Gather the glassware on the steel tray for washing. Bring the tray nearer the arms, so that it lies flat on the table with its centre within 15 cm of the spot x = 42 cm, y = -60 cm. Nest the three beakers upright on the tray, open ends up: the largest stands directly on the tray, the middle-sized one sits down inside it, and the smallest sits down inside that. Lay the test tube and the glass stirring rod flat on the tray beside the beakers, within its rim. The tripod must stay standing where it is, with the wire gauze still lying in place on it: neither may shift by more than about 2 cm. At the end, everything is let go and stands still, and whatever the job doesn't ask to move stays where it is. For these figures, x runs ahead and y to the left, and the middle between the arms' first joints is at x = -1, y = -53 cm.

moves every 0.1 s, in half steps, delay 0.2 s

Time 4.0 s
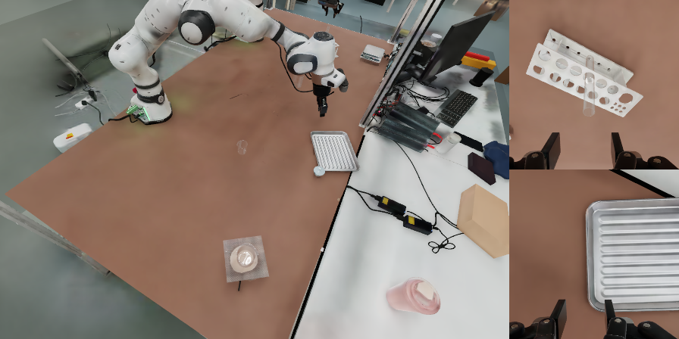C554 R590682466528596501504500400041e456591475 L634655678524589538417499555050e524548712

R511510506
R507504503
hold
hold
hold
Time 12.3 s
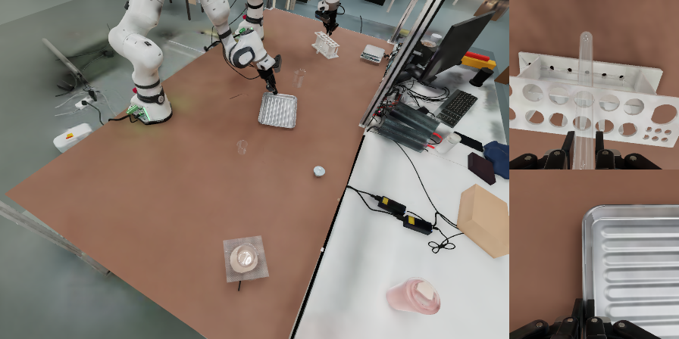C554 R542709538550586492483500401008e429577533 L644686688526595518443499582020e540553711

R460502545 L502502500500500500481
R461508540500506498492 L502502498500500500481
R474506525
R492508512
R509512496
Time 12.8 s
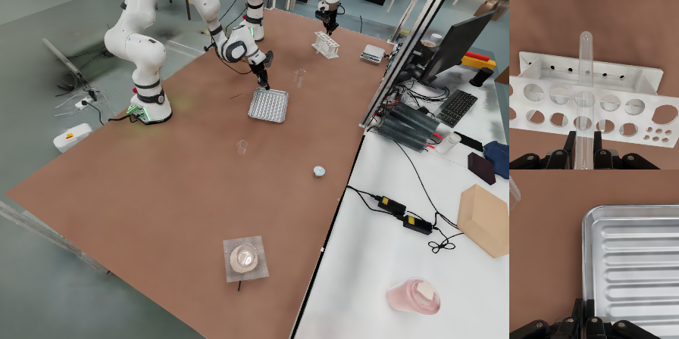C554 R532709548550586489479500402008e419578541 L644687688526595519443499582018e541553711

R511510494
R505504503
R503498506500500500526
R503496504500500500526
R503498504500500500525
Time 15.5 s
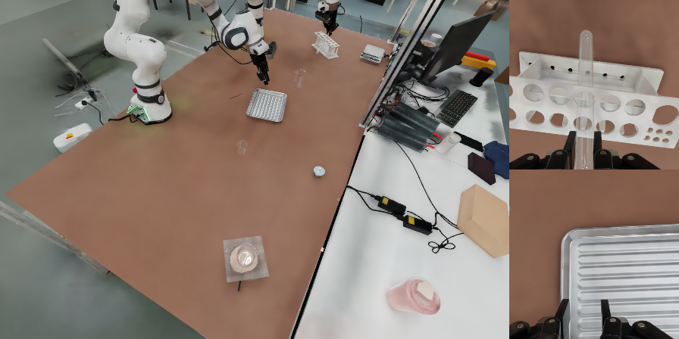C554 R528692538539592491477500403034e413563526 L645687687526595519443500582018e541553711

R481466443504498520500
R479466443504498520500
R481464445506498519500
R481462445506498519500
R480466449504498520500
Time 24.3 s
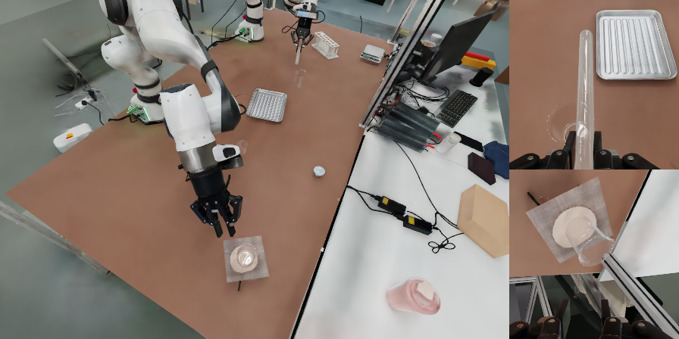C554 R490647300531575442590457492034e423574442 L573671585486578439402500522018e524551698

R503498495
R509500502
hold
hold
hold
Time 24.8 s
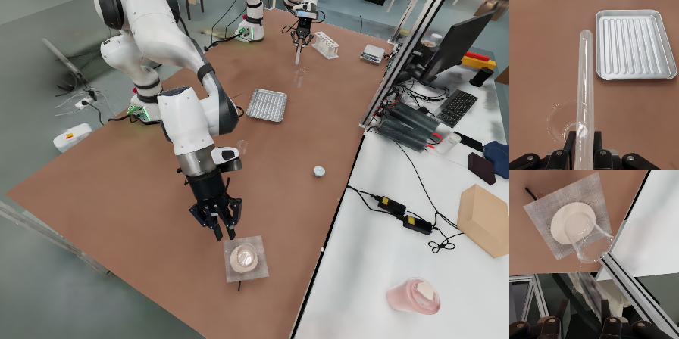C554 R490647298532575442590457494034e421575440 L573671585486578439402500522018e524551698

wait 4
R502506502502512500500 L488510482
R504512501504526501500 L479522463
R511518502503534506500 L471534447
R512520500503536506500 L472536442
R506520497503538504500 L473532444
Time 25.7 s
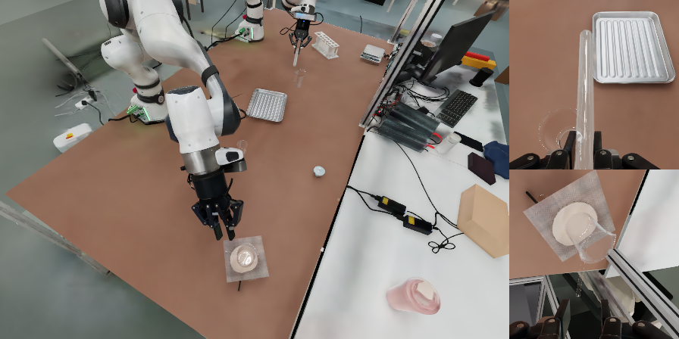C554 R491648299525576440589457482034e425576441 L569673580486578439402500522018e525552695

R503518495505538503500 L473530444
R505520495505536505495 L473534444
R507524495505536505495 L472534442
R503528483502522502500 L472534442
R501532473500508502500 L470534443
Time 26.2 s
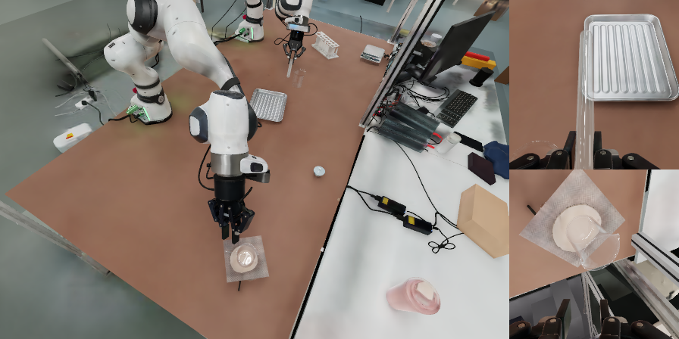C554 R493654299502579439578461452030e437585444 L561681567486578439402499522018e529557683

R496532470 L471532445
R500524482 L472532442
R507516493 L472532442
R503508495 L473534444
R501506496 L471536445
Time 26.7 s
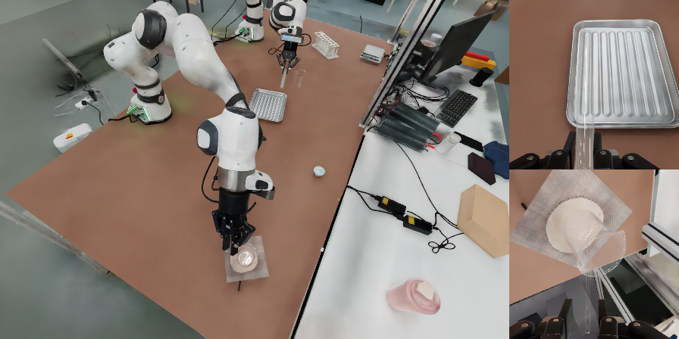C554 R492660295496579439575463446028e440594439 L552689553486578439402500522018e531565672

R502506498 L470536443
R504504499 L473534444
L479536455
L484536462
L490538471
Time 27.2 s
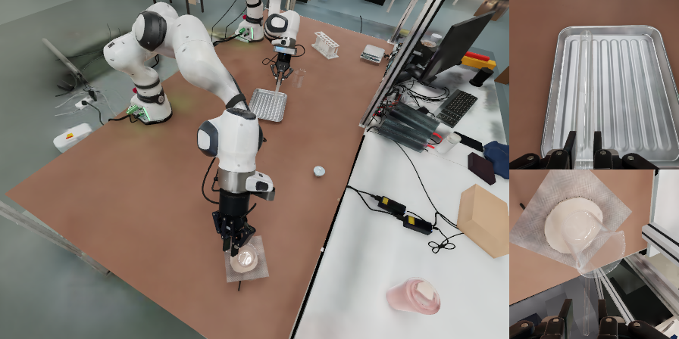C554 R492661294496579439575462446028e440595439 L544698539486578439402499522018e531575661

L493536475
L495532483
L497530486
L498518492
L501516494
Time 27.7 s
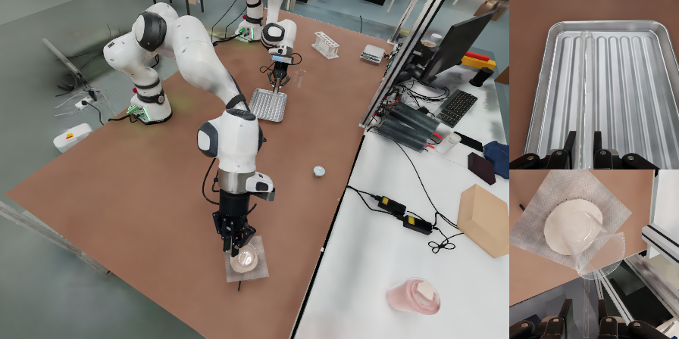C554 R493661294496580439575462446028e440595439 L541706534486578439402499522018e531583655

L499516494
L498522492
L499516494
R500498500 L501510494
L499510494
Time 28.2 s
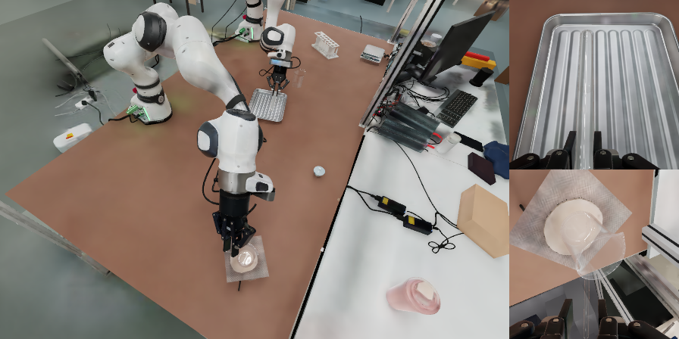C554 R493661294496580440575462446028e440595439 L541711532486578439402499522018e532587653

R500498500 L498518492
R498498500 L498516492
L501508496
R500500502
R500500502500502500471 L500504500500498498514
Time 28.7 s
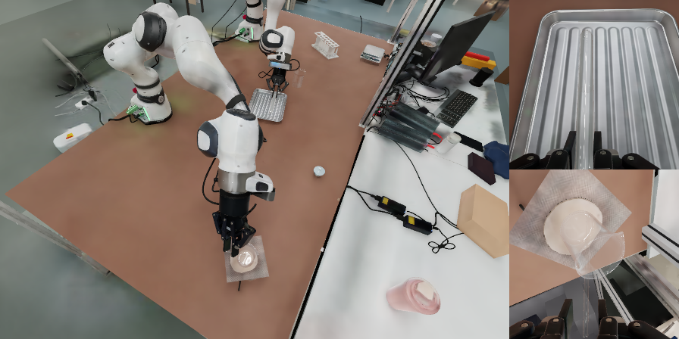C554 R493661294496580440575462446028e440595439 L540713531486578439402499522018e533589651

R500500502500502500471 L500504500500498498511
R498500500500500500475 L500506498500500500511
R498500498500500500485 L502504498
R500502500500500500494 L502504500
hold
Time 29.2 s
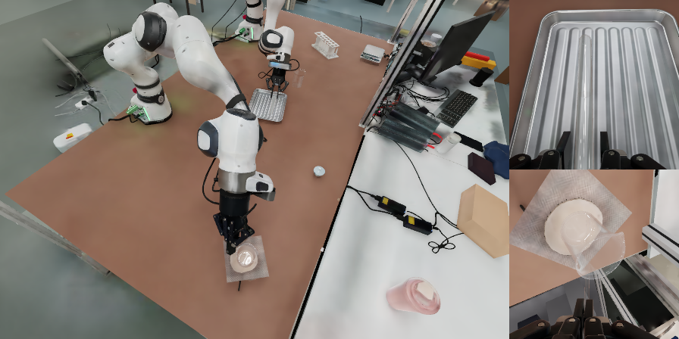C554 R493661294496580440575462446005e440595439 L540713531486578439402500521029e533590651

hold
hold
hold
hold
R485466495 L503464506
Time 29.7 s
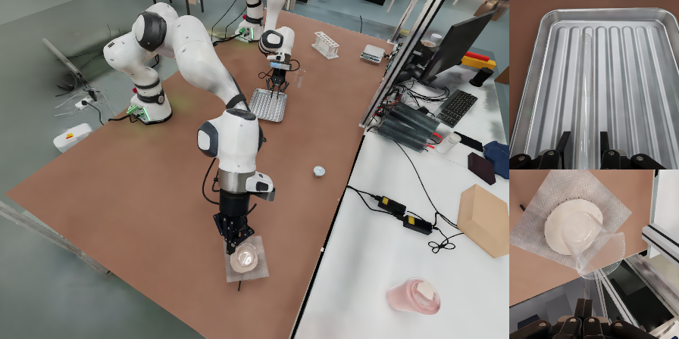C554 R493661294496580440575462446004e440595439 L540713531486578439402500521029e533590651

R470430492 L506428511
R455400490 L514400528508494500507
R454398495 L521408543516488501507
R471428510502498500496 L526436548523484502513
R485448525506496501496 L527454546525482503508
R504476552510494500496 L534464548527480503514
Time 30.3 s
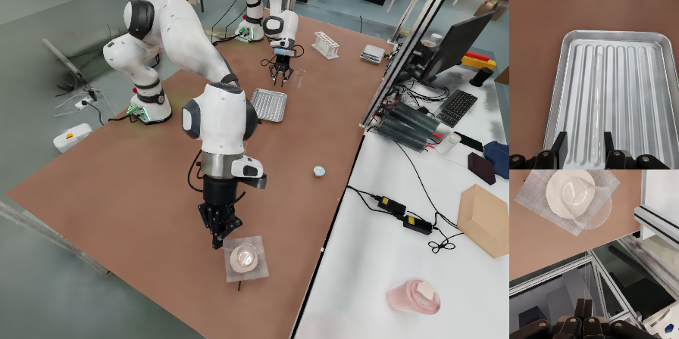C554 R484642292497580440575462446004e435586440 L544694536490582443401498515037e524575659

R513490567514494499496 L534460548525480501509
R518502572514492499496 L534464550525480501514
R517500568514492499496 L537472554525480501508
R515498566514492499496 L541478555525480501512
R516498570514492499496 L537478556523480502506
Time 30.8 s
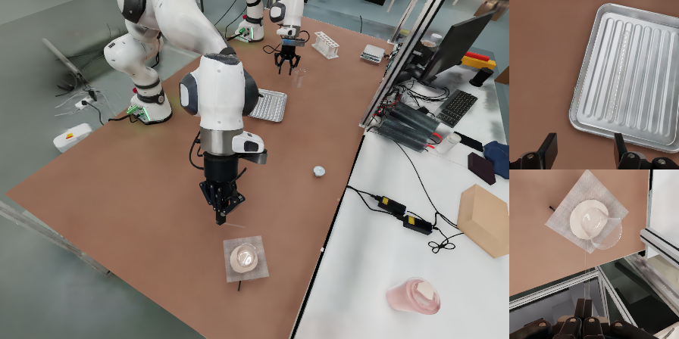C554 R487637306500586448578467446004e432577447 L553685548497592461400495496058e515566666

R516498570514492499496 L538484558523482502510
R516500570514492499496 L540488557523482502506
R515498568514494499496 L542492557521482502510
R517498568514494497496 L541492555521484502506
R517500568512492498496e473474518 L537492556521484502511
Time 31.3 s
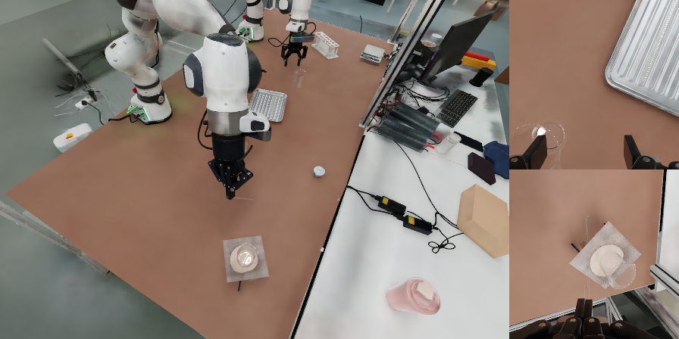C554 R492637324505592460581473448004e428569454 L564681562501598480403496477073e514563670

R518502570514492497496 L537492556521482502508
R513504567512492500496 L539492553521482502506
R515504566512494500496 L525496536513490502500
R520508570512494500496 L513498516506496501500
R517508568512494498496 L502502508504498501500
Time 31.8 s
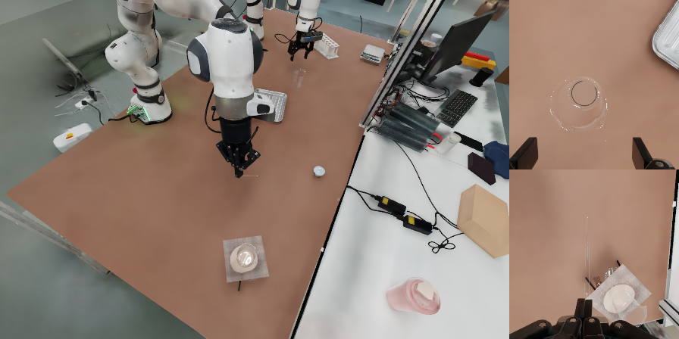C554 R497638342508596472584478450004e423563459 L574679576501600498407500463086e516563671

R517510566512494498496 L502500508
R515514566512494498496 L503496504
R517516566512494500496
R517516566510494498496
R515518566510494498496
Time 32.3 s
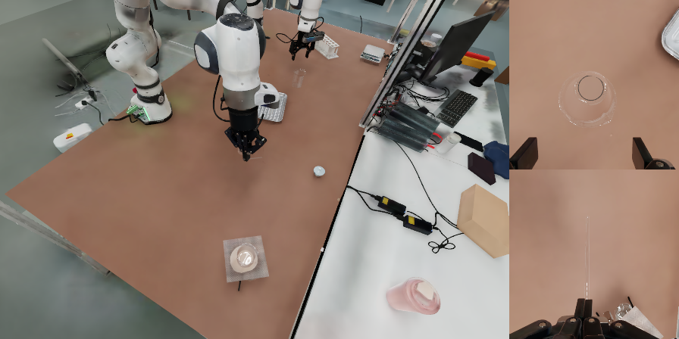C554 R502642360510598483586483452004e420560464 L575679577501600500408501461086e516563670

R515520566510496498496
R516522562508496498496
R518524562508496498496
R517524564508496498496
R516524562510496498496
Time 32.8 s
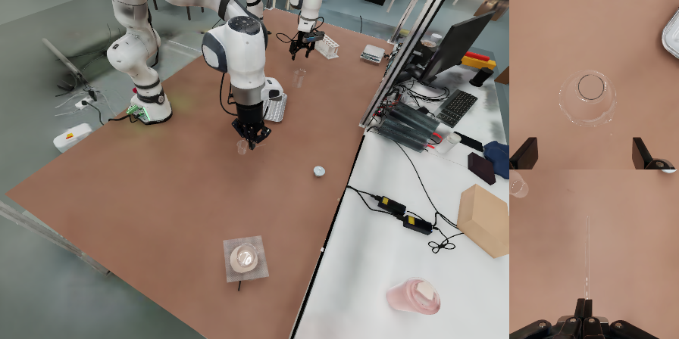C554 R506648377511599493588487455004e417558467 L575679578500600501408501461086e516563671

R516524562510496498496
R516524562508494498496
R516524562508494498496
R516524562507496496496
R516524560507496496496
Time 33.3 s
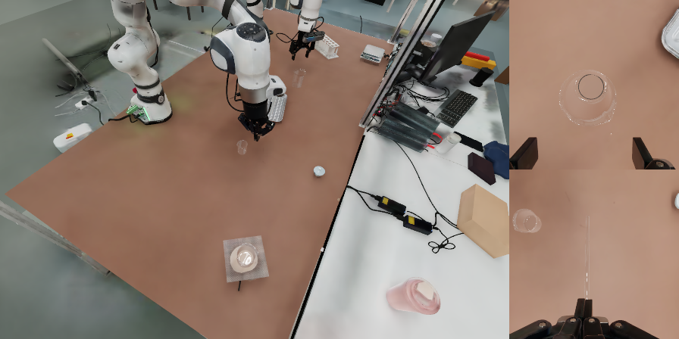C554 R511655393512599502590490458004e416556470 L575679578500600501408501461086e516563671

R516524562508496498496
R519522564510496498496
R518522562510496498496
R516524562508494498496
R518526562508494498496
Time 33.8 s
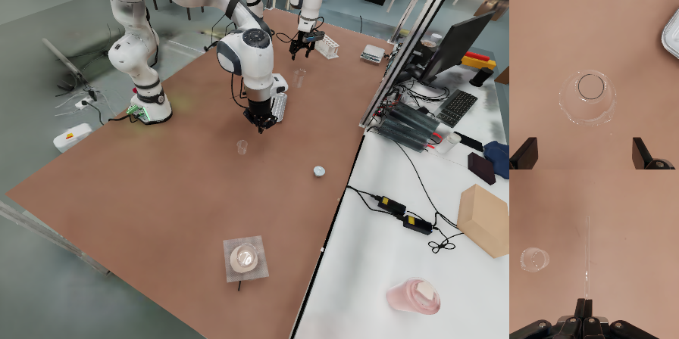C554 R515662410513599510592492461004e416556472 L575679578500600501408501461086e516563671

R518526562508496498496
R518526560508496498496
R518526560508494498496
R520524561509494496496
R520524559510496498496
